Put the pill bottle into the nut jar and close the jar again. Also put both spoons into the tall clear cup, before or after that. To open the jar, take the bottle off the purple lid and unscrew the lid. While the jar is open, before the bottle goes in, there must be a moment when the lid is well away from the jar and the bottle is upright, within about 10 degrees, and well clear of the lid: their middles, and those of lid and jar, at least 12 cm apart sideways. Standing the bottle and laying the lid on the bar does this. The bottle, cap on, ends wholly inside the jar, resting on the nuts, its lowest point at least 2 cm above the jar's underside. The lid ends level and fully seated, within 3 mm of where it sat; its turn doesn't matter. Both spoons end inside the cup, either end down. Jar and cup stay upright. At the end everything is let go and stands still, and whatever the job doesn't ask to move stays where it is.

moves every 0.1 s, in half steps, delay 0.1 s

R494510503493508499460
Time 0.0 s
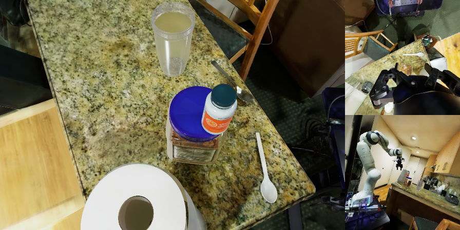C563 R576595295478596517492516402087e708535304

R490520504486516500460
R478542512470530499460
R472556515459542496460
R465568522452550489468
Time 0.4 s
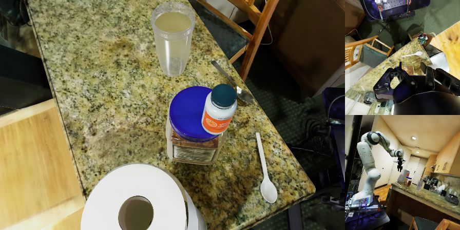C563 R573603298482598502470496405055e703534305

R462570519450556488477
R462570516450556482487
R462570516452554478500
R462566516456550474500
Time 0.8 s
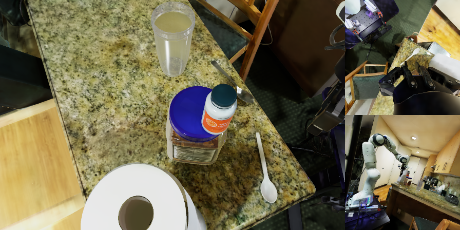C563 R565619302490595472431472433032e688532309

R463562518459546471500
R466560515458546465500
R462562519457548461500
R462562519461542460500
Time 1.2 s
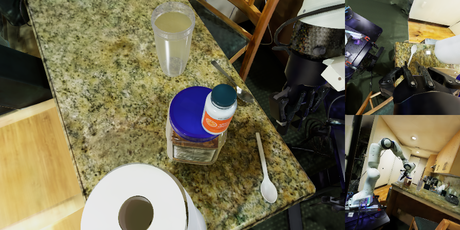C563 R559632306497586449408477467032e670532313

R465556516464538460500
R473534510476526471500
R482520507484514482500
R493502499494506492500
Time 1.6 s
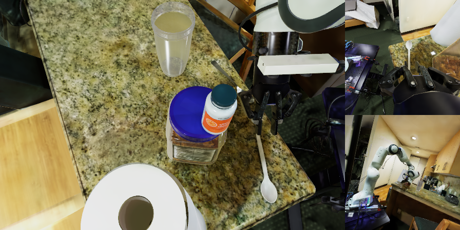C563 R553644310503571430400499495032e651538319

R497496500
hold
hold
hold
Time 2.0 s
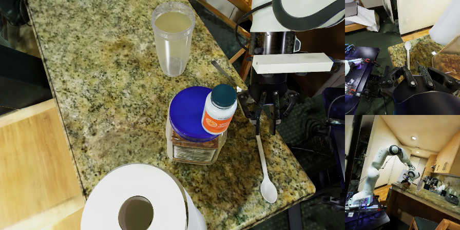C563 R553644310503571429400500496032e649539320

hold
R500510497
R501520493
R501540487
R498550482
R498546487
R498536493
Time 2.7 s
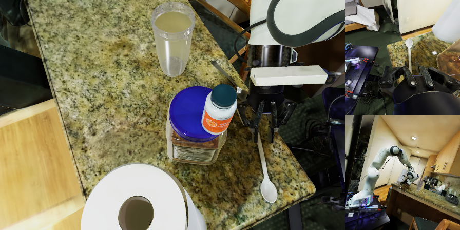C563 R554653307503571430400500495032e647540320

R499522499
R499518499
R496510499500500500468
R497510500500500500468
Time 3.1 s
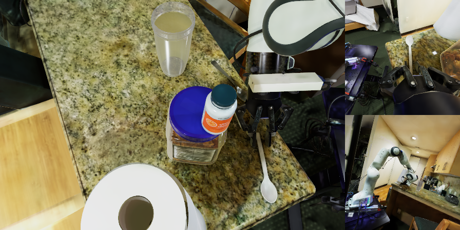C563 R554655307503571429400500495030e645541320

R499510499500500500471
R504512499501500499481
R506512500501498499490
R506512500501498499491
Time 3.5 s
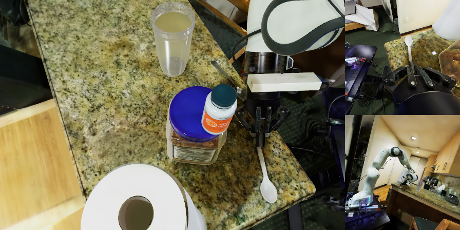C563 R553655307503570429400499496009e645541320

R506512500501498499491
R506512500
R506512500
R506512500
R504500501
R504486501
R499452513506496508491
R493420524510494518491
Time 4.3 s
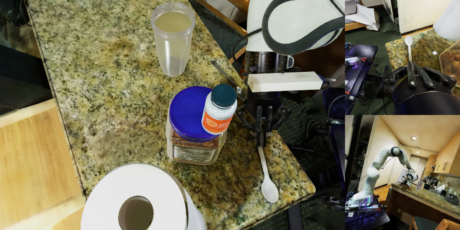C563 R553652307502572430400497494009e648540319

R491400550520488531491
R487402565527482541491
R481402577533478546491
R481400577536476546491
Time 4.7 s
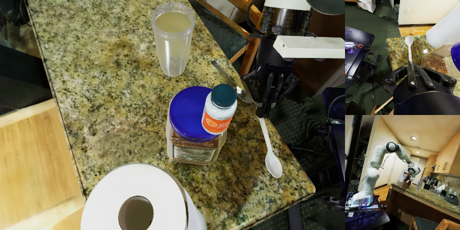C563 R549629321487582445407471478009e662534317

R477400578540474545491
R474400578542472540491
R457400576547472537491
R440398576550470537491
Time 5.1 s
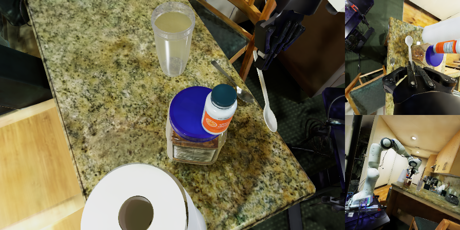C563 R544609336470589465425456451009e672532315

R427404563551470533491
R425412561551472527491
R419414561554474522491
R419412561554474519491
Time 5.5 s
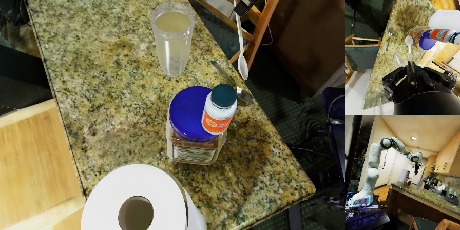C563 R527585351452587496452469418009e671532315

R426416556551476516491
R431422551550478515491
R451446536537486508491
R468466522521492504491
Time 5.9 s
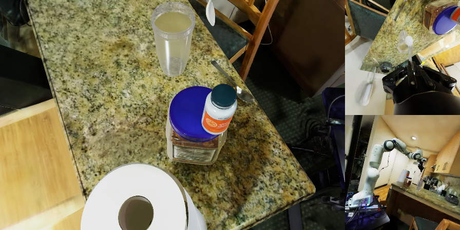C563 R513569361442580517468497405009e664533316

R487486510508496500491
R494496503
hold
hold
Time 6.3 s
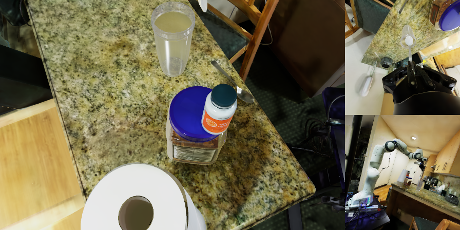C563 R512567363442579519470500405009e662534316

hold
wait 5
R486502503
R470502508
R437508517
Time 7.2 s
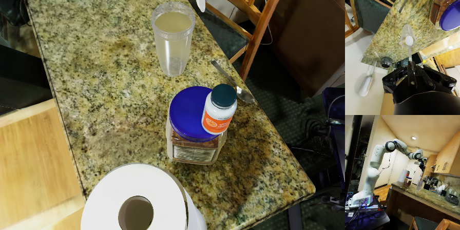C563 R509567363441579519470501405009e657536317

R415514521
R431536517
R459552511
R494576503
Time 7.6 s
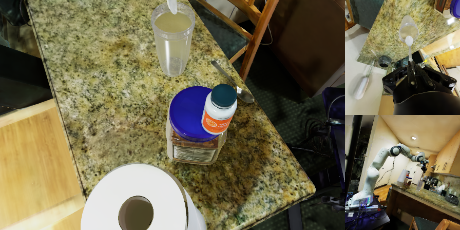C563 R495575367442579519470501405009e646541320

R507594498
R511604497
R511594497
R511584497
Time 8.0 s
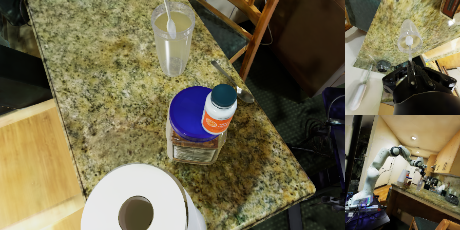C563 R496596367442579519470501405009e645541320

R508584497
R504572499
R501560501
R501534501
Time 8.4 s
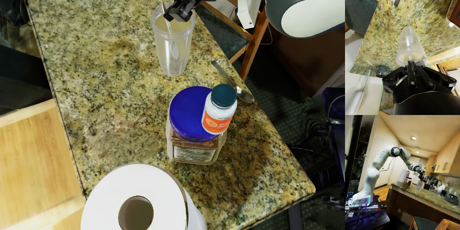C563 R497612366442579519470501405009e644542320

R503520500
R501506499
hold
hold
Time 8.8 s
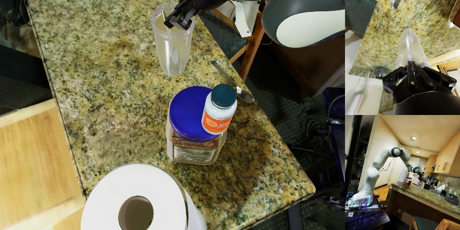C563 R497614366442579519470501405009e643542321

hold
R501500501500500500514
R501498501500500500513
R511486497500500500513
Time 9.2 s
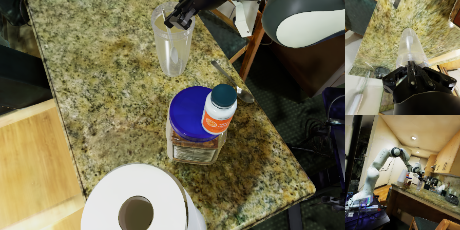C563 R497614366442579519470501405017e644541320

R521472493500500500505
R541450487504496499500
R551438482510490496500
R555448478527474490532
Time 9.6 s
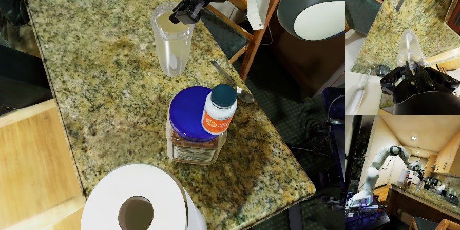C563 R502606364441579519472503404022e649539319

R552466475541462484532
R551508474551454479530
R552532472555446475520
R552552472555444472511
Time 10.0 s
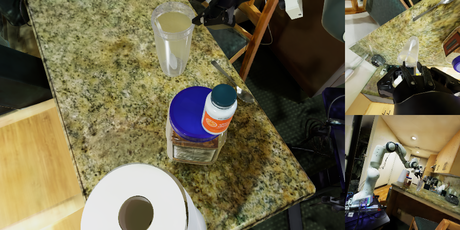C563 R514604358445579528512541410052e661534316

R551554474555444472500
R553558471558444469500
R556560468557440467500
R556556471555444464500
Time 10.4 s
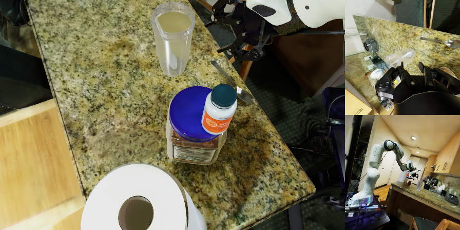C563 R526617351449577538559564451055e667533314

R553554474552446464500
R551552474552448461500
R552554472549448458500
R551552474547448457500
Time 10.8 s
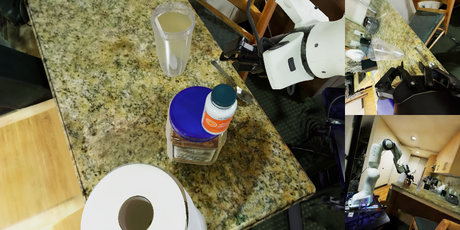C563 R537629345454575548587549506055e670532312

R552552472547450457500
R549550475543454458500
R545546477539458460500
R531530488526470470500
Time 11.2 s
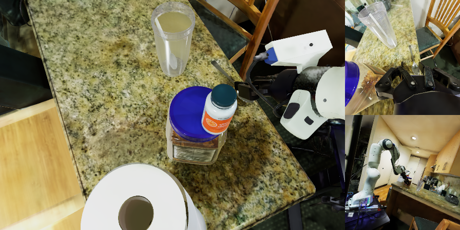C563 R546639340458572555588515546055e671532310

R521518493518482481500
R507504498508492491500
hold
hold
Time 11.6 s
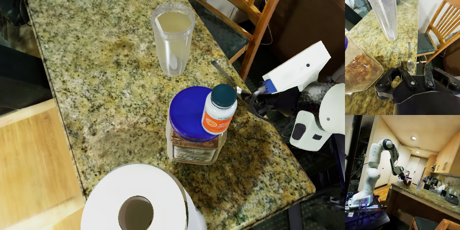C563 R549642338460571558582500557055e671532310

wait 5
R497512506
R497524511
R492542520500502500500
R489548523500504503500
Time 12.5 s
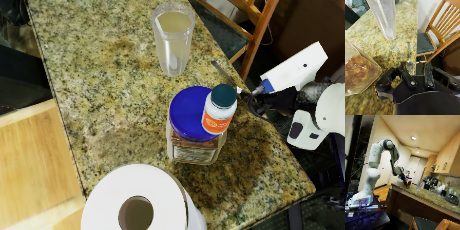C563 R549647340462571559583499556055e668533310

R489542517
R493534507
R496522501
R497520500
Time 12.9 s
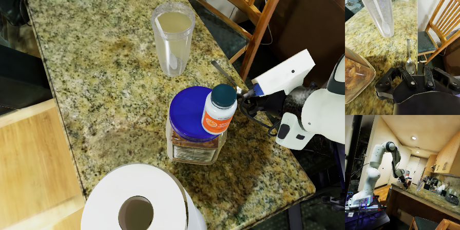C563 R548654343462571560584499555055e661534312

R497512500500500500460
R497506500500500500460
R497500500500500500460
R499504499499500499460
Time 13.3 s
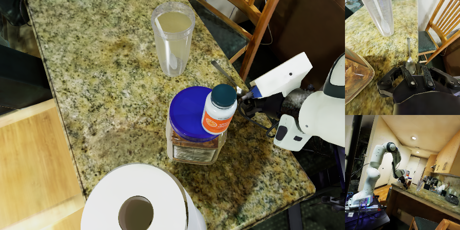C563 R548655343462570560584499554033e660534312

R500504497499500499467
R500504497499500501468
R499504499499498501468
R500504500
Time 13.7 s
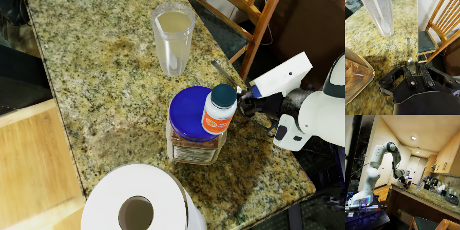C563 R548655343461570559584500555033e660534312

R500504500
R503504500
R503504500
R503492500
R503480500
R497452503494508506490
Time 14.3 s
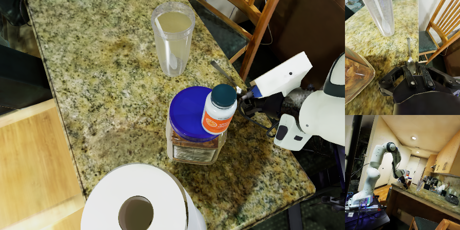C563 R548654342461571559583500555033e662534312

R490430507489514514490
R479412513476528527490
R472408517465540539490
R464402523458546543490
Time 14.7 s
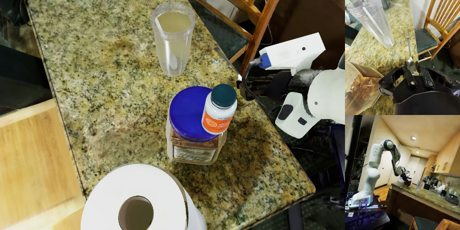C563 R543637345459573555590526534033e669532311

R464406520454550545490
R462406522451552545490
R462404519453552543490
R465408519452550538490
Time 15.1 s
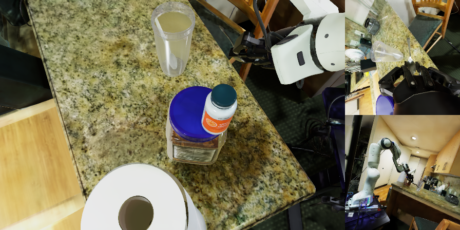C563 R535617349453576545578560482033e674531312

R466414517452548535490
R465412519451552533490
R462406519448554533490
R459402519445554531490
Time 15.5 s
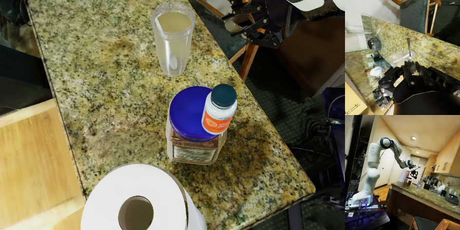C563 R527598354448577536543560433033e674531312

R461404520445554531490
R461406518444554526490
R461406518444554523490
R463414518449548521490
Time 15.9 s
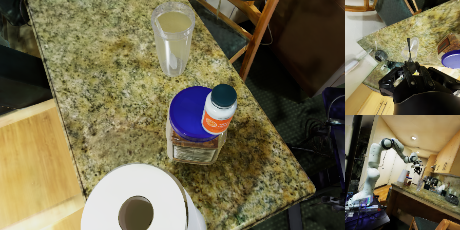C563 R519578358444579525496528404033e670532314

R469424517455542518490
R479448510468530510490
R487460507480518506490
R492480500490510504490
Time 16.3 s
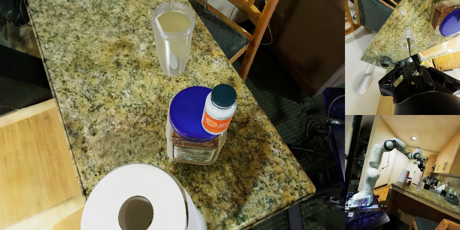C563 R514566361442579519471502404033e665533315

R499492499
hold
R503496500
R503496500
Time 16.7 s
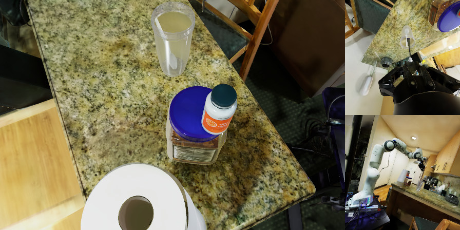C563 R513566361441579519470500405033e664533316

R501496499
R501496499
hold
hold
hold
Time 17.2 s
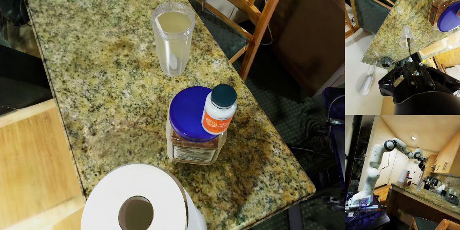C563 R513565361441578519470500405033e663534316

hold
R486502503
R470504508
R439512516
R421518524
R437542519
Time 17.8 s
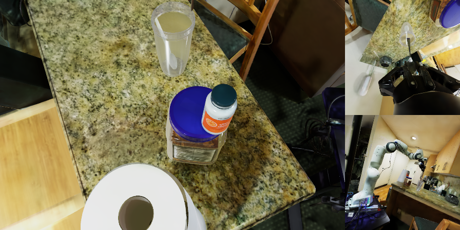C563 R503568364441578519470500405033e656536317

R462560513
R490578504
R499588501
R501600501
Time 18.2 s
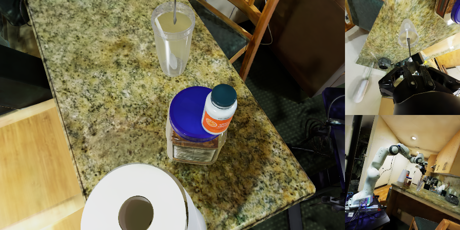C563 R499584365442579519470500405033e649539319

R501602501
R500594500
R499586501
R499564501
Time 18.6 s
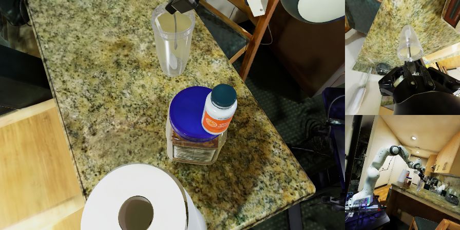C563 R499605365441579519470500405033e647540319

R499550501
R497530500
R497520500
R499508501
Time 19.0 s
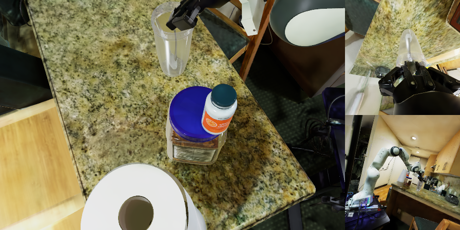C563 R499613365441579519470500405033e646541320

hold
hold
hold
R497500500500500500514
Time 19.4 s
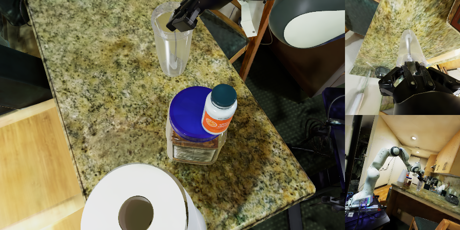C563 R499613365441579519470500405033e645541320

R500500500500500500513
R507488498500500500513
R515478496500500500507
R535454481500498497500
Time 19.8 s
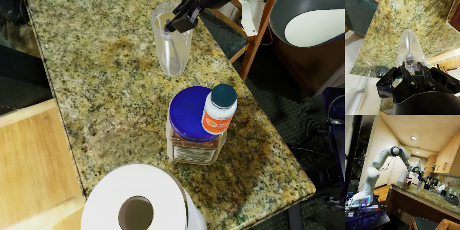C563 R500611365441578519470500405045e648539319

R549440470
R550428445500494492519
R546432424500488489519
R532436406498486484516
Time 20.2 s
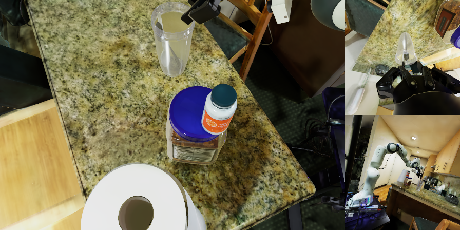C563 R509596354443581515476501403057e658535316

R528438405498486484507
R527444398500484483500
R529448392500482483500
R534464382497482483500
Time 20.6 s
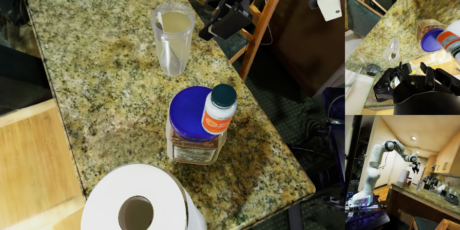C563 R515584331452587508489503401064e664533312

R535476381497482483500
R529490389497484486500
R525492405497486489500
R520496436498490493500
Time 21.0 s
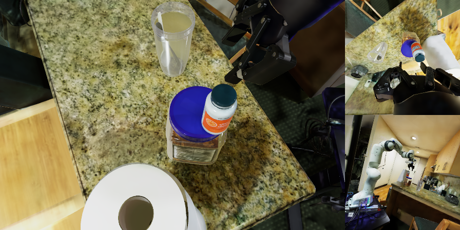C563 R522580307460592500502501400064e666533309

R515496456500494494500
R507498484
R503500497
R499500504
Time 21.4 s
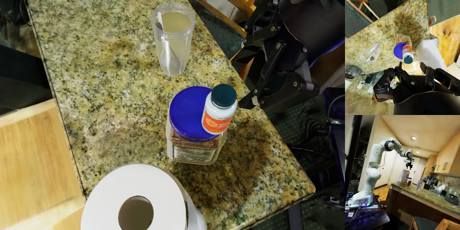C563 R523580301462593498505500400064e667533309

hold
hold
hold
hold
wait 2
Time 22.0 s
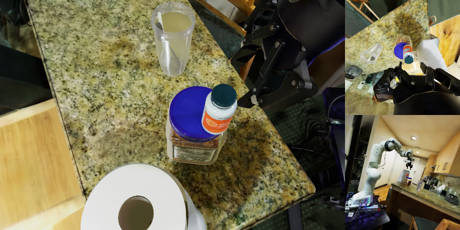C563 R523580301463593499505501400064e666533309

hold
R496512501
R490524502
R483536503
R480540503
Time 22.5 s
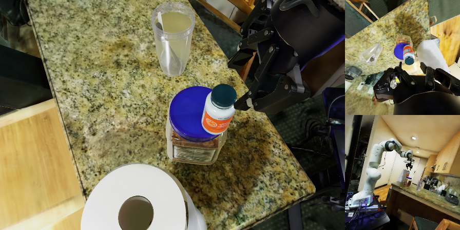C563 R522584301463593499505501400064e665533309

R483534503
R486528503
R494512503499500501460
R500504500499500501460
